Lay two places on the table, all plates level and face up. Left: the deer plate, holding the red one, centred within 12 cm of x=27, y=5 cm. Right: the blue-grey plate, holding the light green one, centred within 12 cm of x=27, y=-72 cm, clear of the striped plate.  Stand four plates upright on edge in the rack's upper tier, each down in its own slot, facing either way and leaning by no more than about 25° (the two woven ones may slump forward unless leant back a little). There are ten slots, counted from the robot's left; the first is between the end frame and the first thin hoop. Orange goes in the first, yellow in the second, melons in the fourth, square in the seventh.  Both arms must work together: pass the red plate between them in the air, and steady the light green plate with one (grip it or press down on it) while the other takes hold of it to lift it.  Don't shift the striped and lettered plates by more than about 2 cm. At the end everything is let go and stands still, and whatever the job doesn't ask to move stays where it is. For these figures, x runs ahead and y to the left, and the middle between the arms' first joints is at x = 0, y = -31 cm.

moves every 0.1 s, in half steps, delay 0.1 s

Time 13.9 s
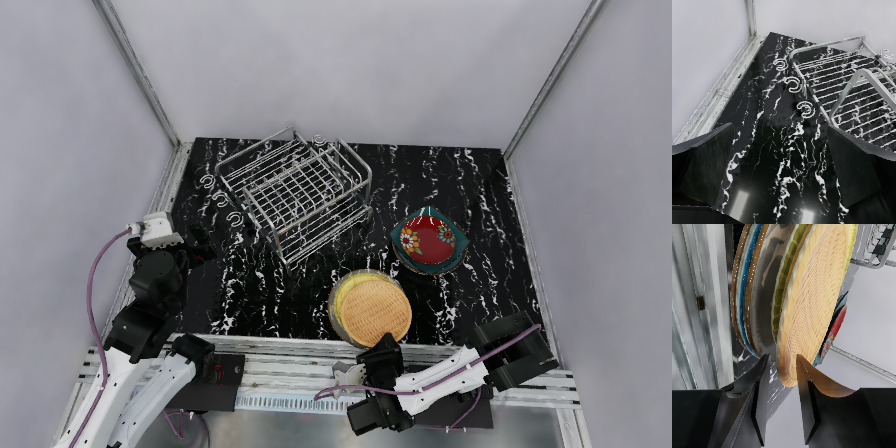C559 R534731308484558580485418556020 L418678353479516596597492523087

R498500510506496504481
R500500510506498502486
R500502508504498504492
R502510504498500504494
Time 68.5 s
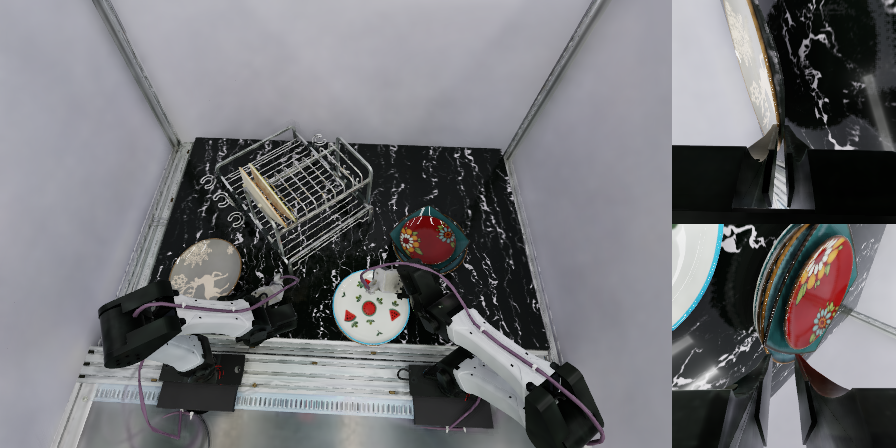C559 R563723351506568573506427568018 L427738337454550573542585468005

R522500499506506494500 L444514507492498542496
R520504495504506494500 L448512496492500538496
R520504495504506496500 L449510488490500537496
R518506493502506496500 L449514482488502537496
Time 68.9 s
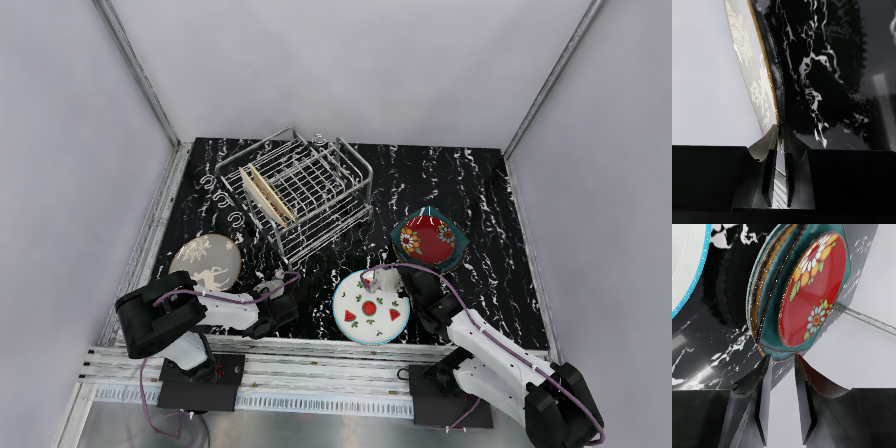C559 R564723351507567574505425566018 L426741341450546573538588471005

R514504495 L447516478486500535496
R506502498 L447518476486498533496
L447520474485498529496
L449518472485496527496
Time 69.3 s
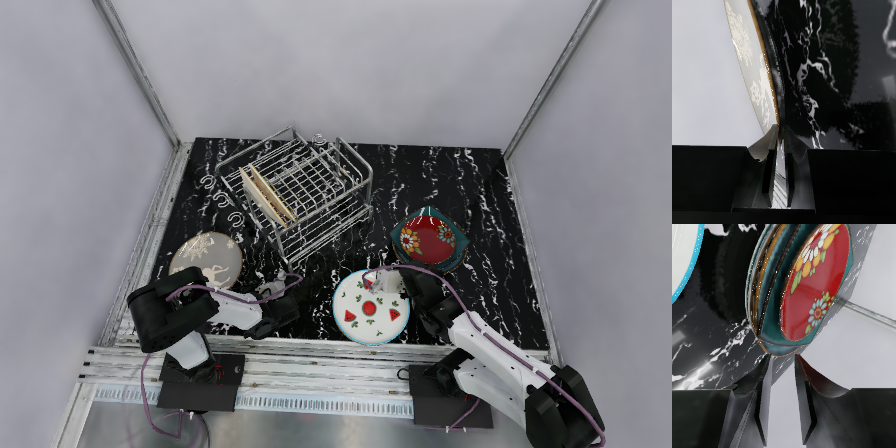C559 R566723351510566575505425566018 L426743342450543575534590472005

L449514470483496525496
L451512470483496525496
L451512470483496523496
L450512468483496523496
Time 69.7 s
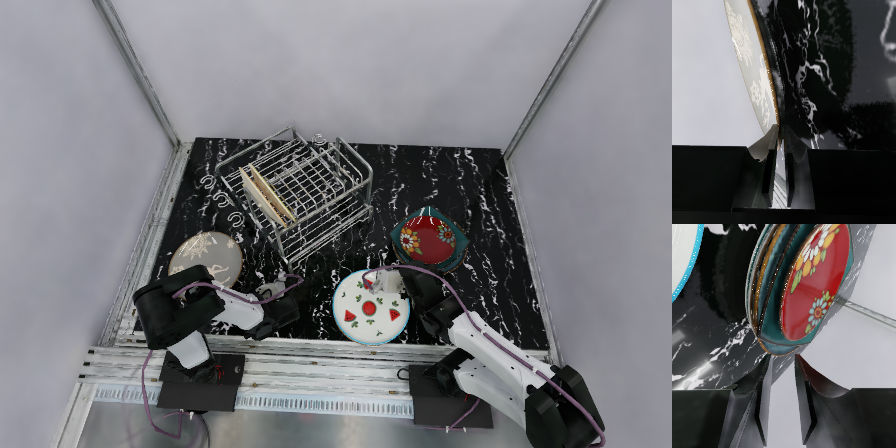C559 R566723351510566575505425566018 L425743343449542575533590472005

L450512468483496523496
L455510470483496521496
L465504478487496515496
L479500485490496510496
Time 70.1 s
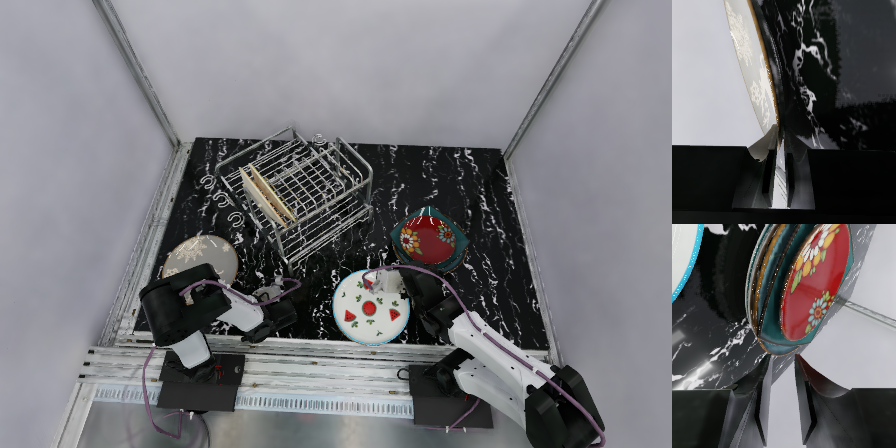C559 R566723351510566575505425566018 L421745340446541574527591469005

L487498489492498506496
L492498492494500506496
L496498496496500504496
hold
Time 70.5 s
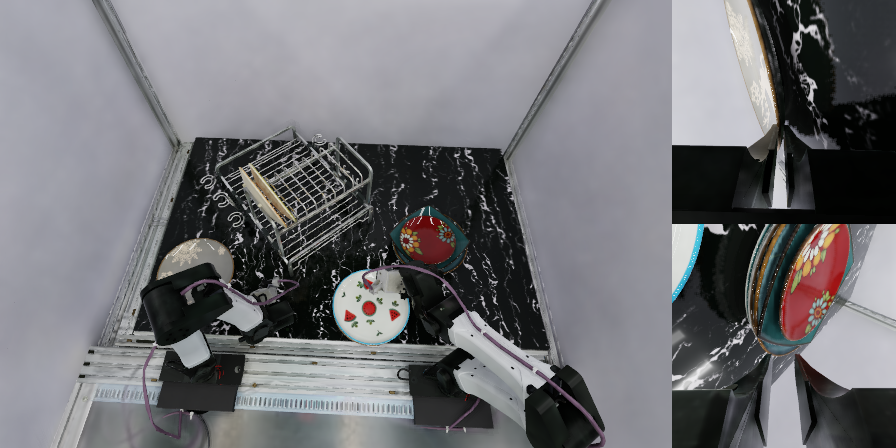C559 R566723351510566575505425566018 L419745339444542571525591467005

hold
hold
hold
hold
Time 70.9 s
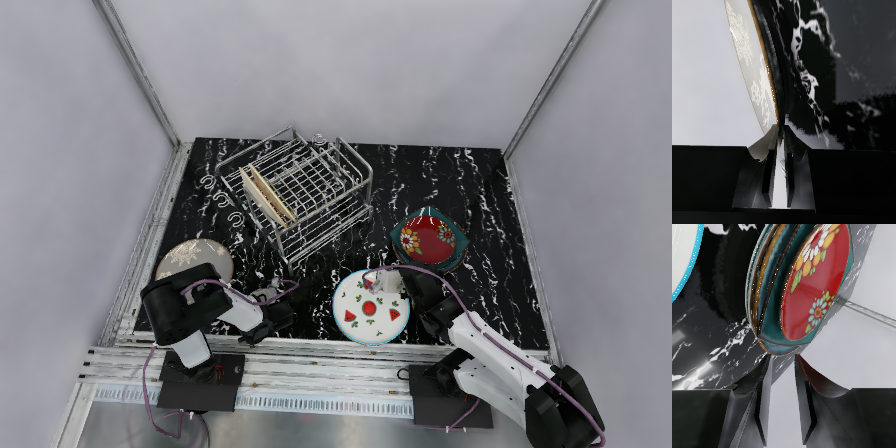C559 R566723351510566575505425566018 L419745339443541571524591466005

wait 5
R505510514 L504504502
R507516524 L504506502
R507518526 L504506502
R501514528 L504506502500500496514
R495508528504494502500 L504504504500500496505
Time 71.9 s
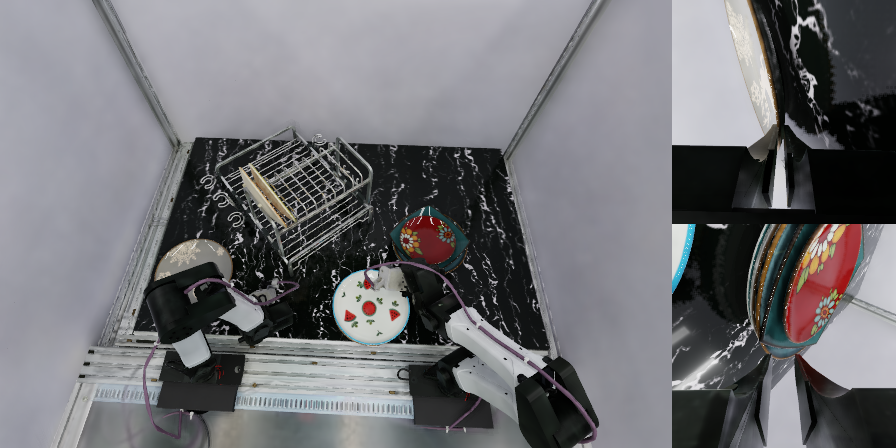C559 R569726352513567573507426567018 L418745338443541571522591466005

R495506528504494502500 L506504504
R497506526504494500500 L506508500500500492495
R497502522504492500500 L506508500500498492500
R495504520504492500500 L506508502500498492508
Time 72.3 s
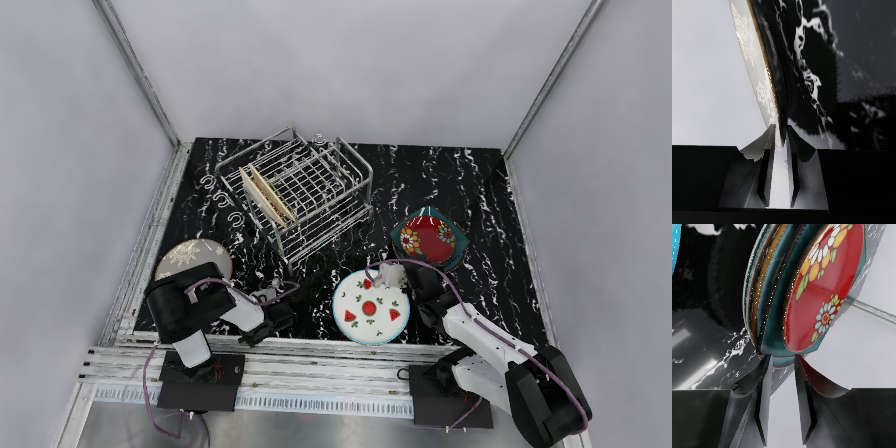C559 R569728355512567573508426567018 L418744339443539572521592467009

R495506518504494500500 L506506500500498492508
R495510518502494498500 L504506500498498494506
R495506514 L504506500498498494500
R497500512 L502506500498498494500
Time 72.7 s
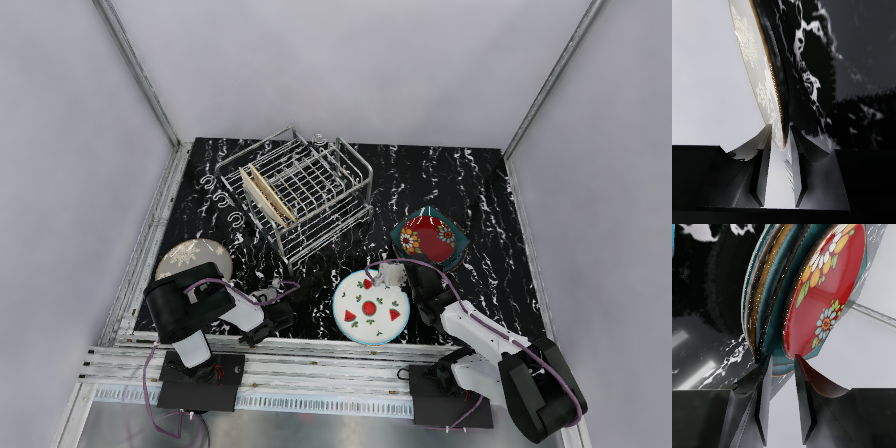C559 R569730357512567574507426566018 L418744339443539572521592467016

R496494508 L502506500
R496494506 L502506498
R496496506 L500506496
R496496506 L500506496
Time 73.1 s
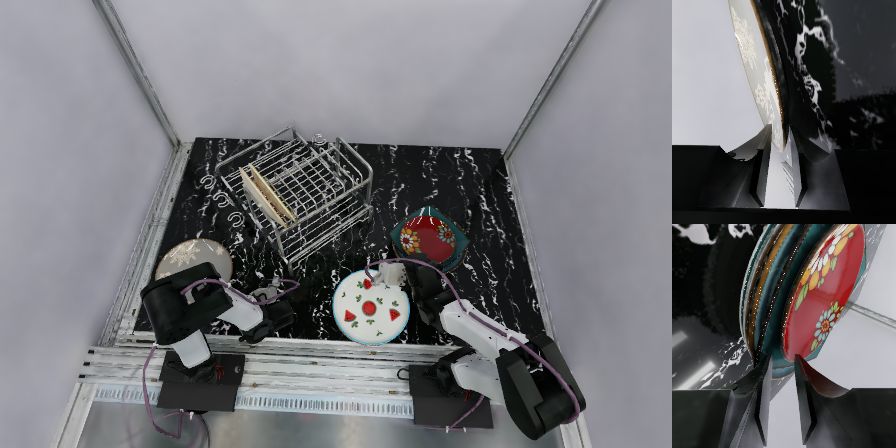C559 R569730358511566574507425566018 L419744339443540572523591467016

R498496504 L500504498
R498498504
hold
hold
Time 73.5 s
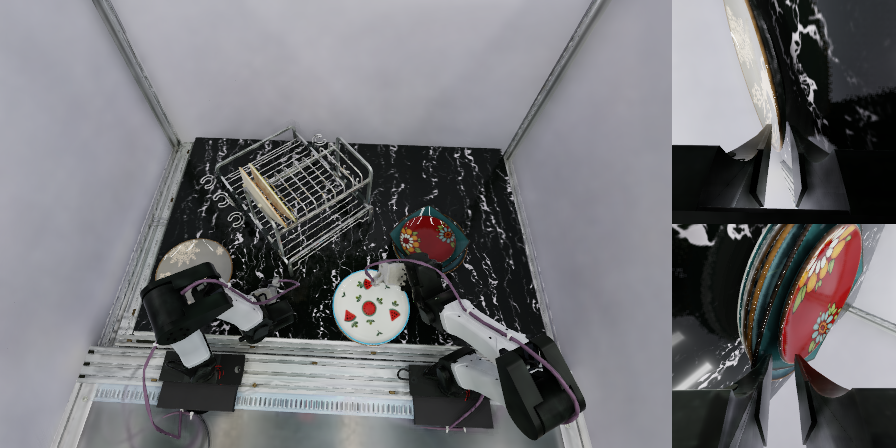C559 R569729358510566574505425566018 L419745339443542571524591466016

hold
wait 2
R502504506 L511490485
R503508512 L523480471
R503510514 L526468463
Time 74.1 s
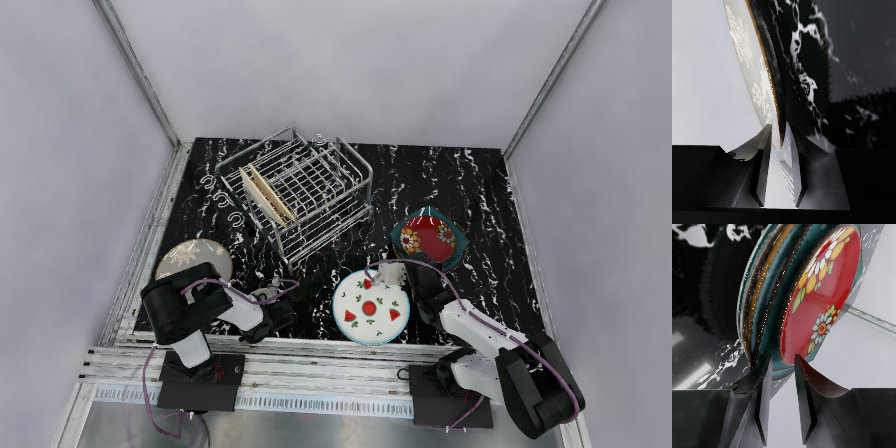C559 R569730358510566574505425566018 L420744339444542571525591466016

R499506516 L518462459
R497502514 L498460460498494506500
R497500512 L490462464498492508500
R498500510 L493468472500494506500
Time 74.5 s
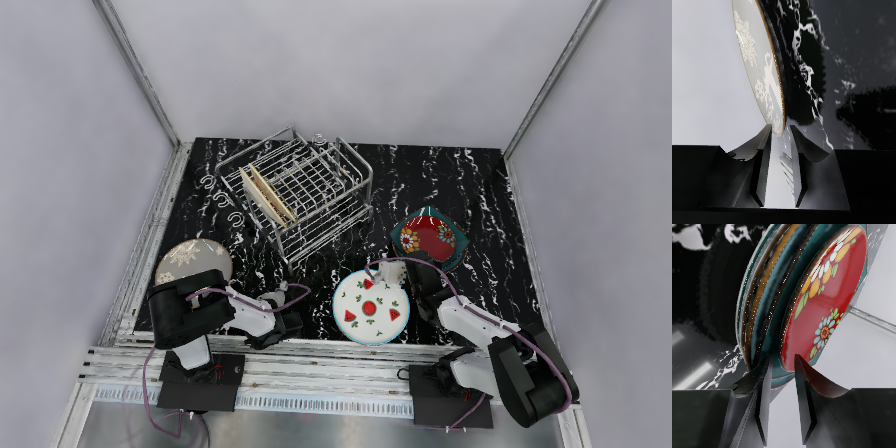C559 R569732360511566574505425566018 L425740335446543572525590466016

R499502512504500502500 L495476480500496504500
R499504516 L493482486
R499504514 L494488490
R501504516506500500500 L496490494
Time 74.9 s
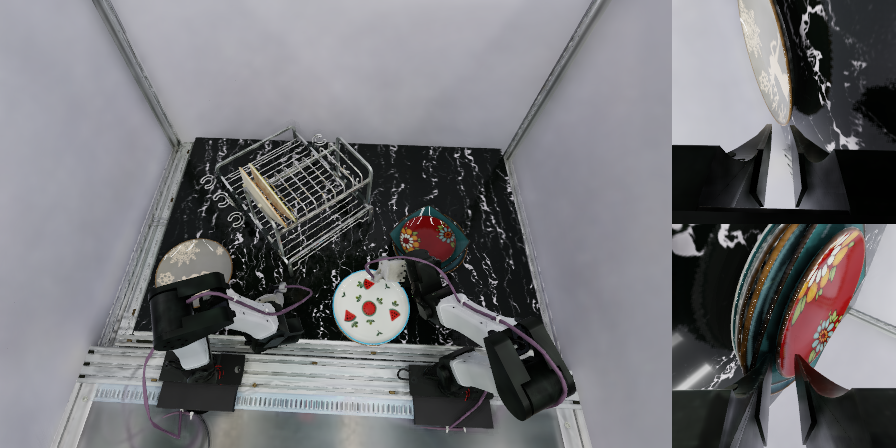C559 R569732362511565575505424565017 L425738333444542571525591466016

R501506516508498500500 L498490496
R501506514510498500500 L498492496
R500504508506500500483 L500492496
R500502502504500500483 L500494498
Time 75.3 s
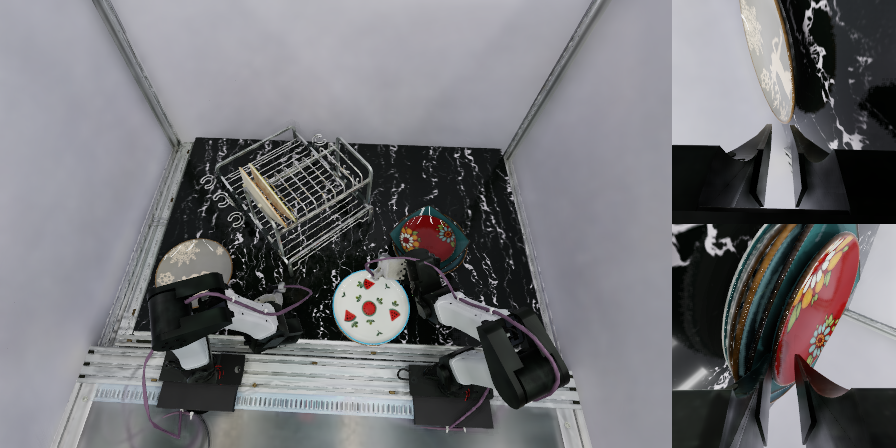C559 R569733364510563577505422563014 L424737332443542571524591466016

R500498502502500500491
R502504498500502502494
R502504498500502502494
R502504498500502500494
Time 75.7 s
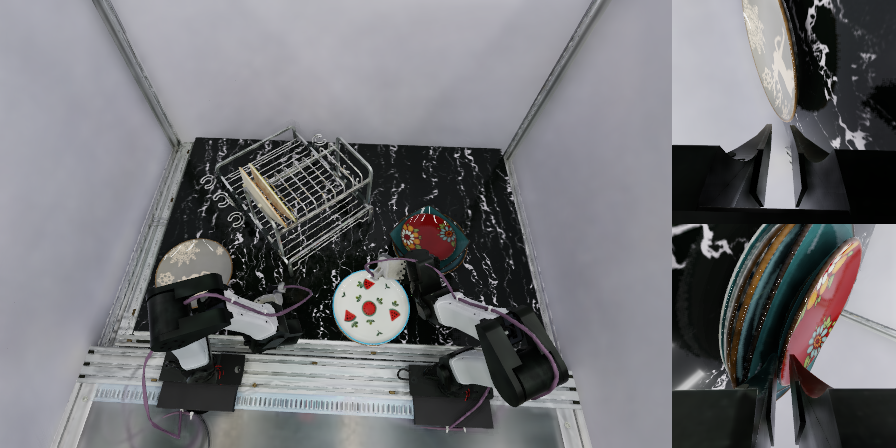C559 R569733365510561578504421561007 L424737332443541571524591466016

R502504498
R502504498
R502504496
R502504496
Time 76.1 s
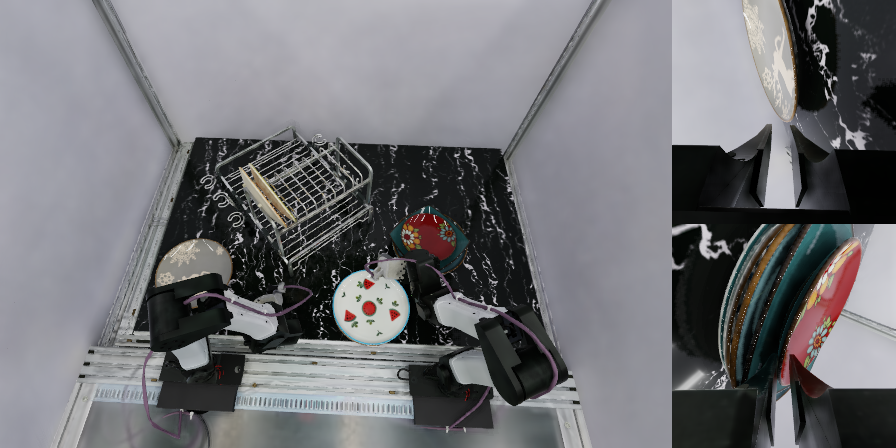C559 R569733365510561579504421561007 L424737332443541571524591466016

R502504496
R502504496
R502504496
R502504496
R502504496
R502502496
R504504496
R504502496
R504502498
R502504496
R502504496
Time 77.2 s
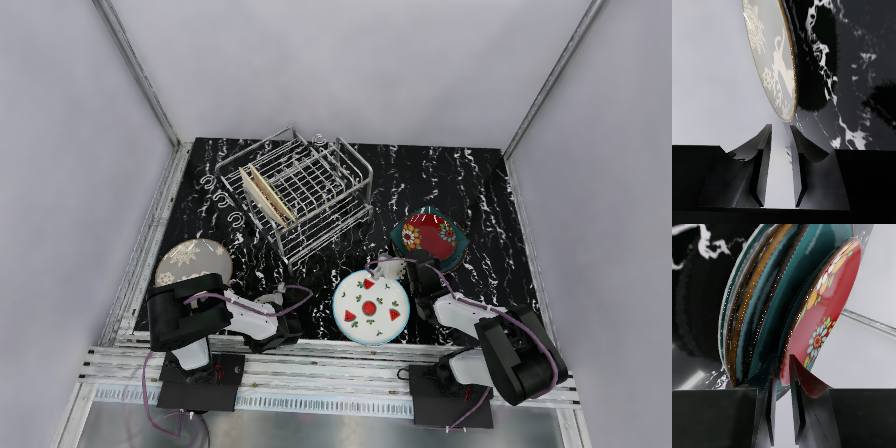C559 R569733365510561579505421561007 L424737332443541571524591466016

R502502498
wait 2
R500482498502498500494 L509484512498516496500
R500462498506498500494 L517468523494532494500
R494438492510494500494 L525454531492546492500
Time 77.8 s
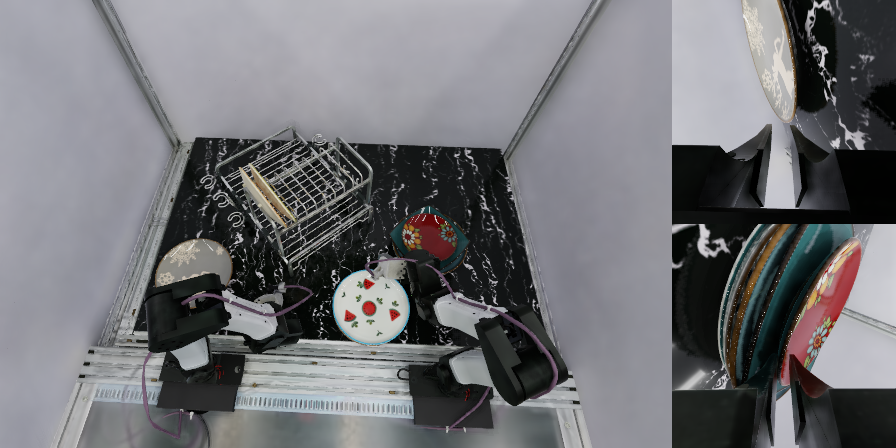C559 R570733364511561578505421561007 L425736333446543572526590465016

R484414495516490499494 L523448531492556498500
R467398490522480499494 L523454525492558508500
R449390486524472499494 L525462517495558514500
R450396494524474499494 L523474511495548518500
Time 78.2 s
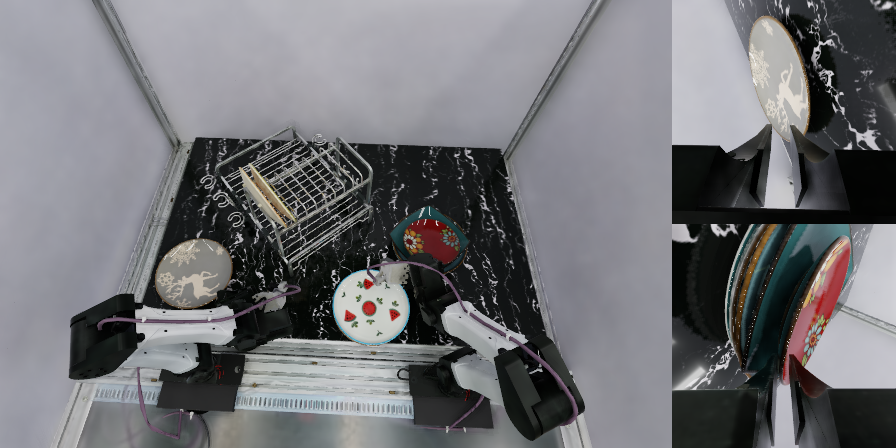C559 R569727359509562578503422562007 L431729336470551581529585457016

R441408487524468499494 L524484503497546518506
R435418481522466497494 L528490497497544516506
R431418477522462499494 L530496491495542514500
R427426471524462501494 L535498486494540510500
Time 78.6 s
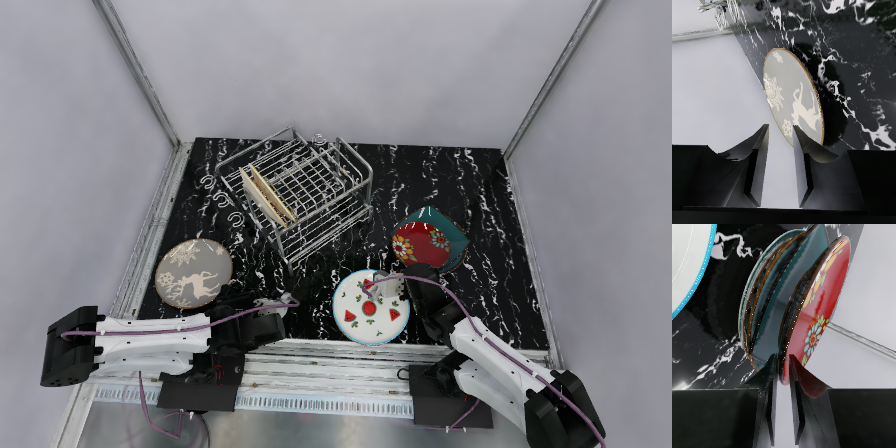C559 R561722352496561579494421561007 L435724337487551585515586451022

R428440467522464501494 L537502482494540510500
R426450463520464501494 L539502478494540508500
R428462457518466503494 L543502476494540508500
R432464457516468507494 L545502474494538508500
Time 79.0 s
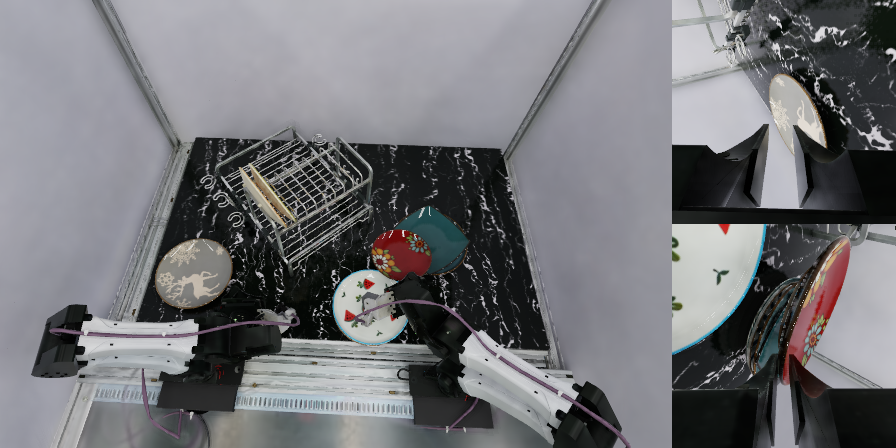C559 R549720344480560577480420557007 L442722335505552585505585448022

R434464459516472509494 L547504474496538510500
R432462459517470513494 L555500473496538508500
R430460457515470513494 L561496473496540506500
R436460463515472515494 L561494475496538502500
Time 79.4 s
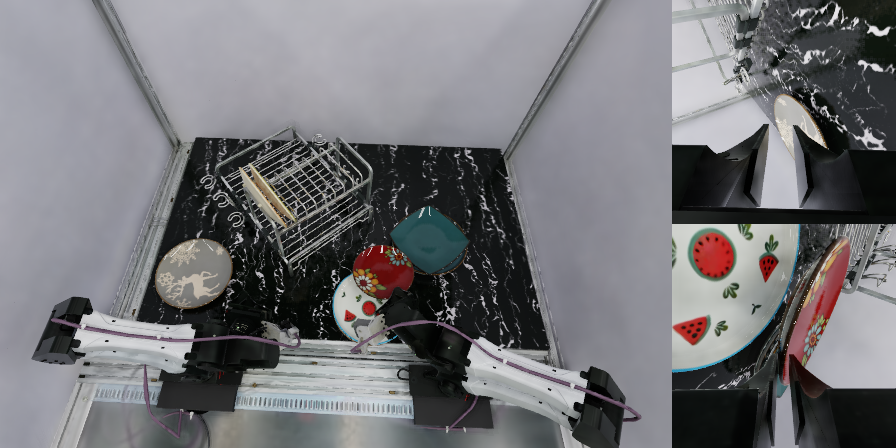C559 R540722334466562571467422553007 L449722331519554582491584447022

R436460459515472517494 L571488475496540500500
R434462455515470517494 L579484474496542498500
R438462459513472517494 L577484476496540498500
R436466455513470519494 L579484478496542496500
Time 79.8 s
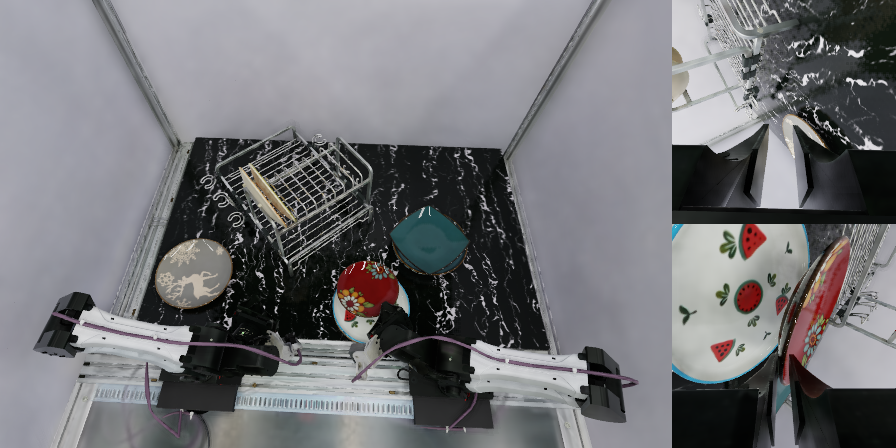C559 R532723324454562563458422546007 L456721328532556577479583448022

R438470453511472520494 L581482480496544496500
R438474453511472520494 L579482480498542496500
R445464471511482523494 L583480480498548496500
R456452494511494525494 L587480480498554496500
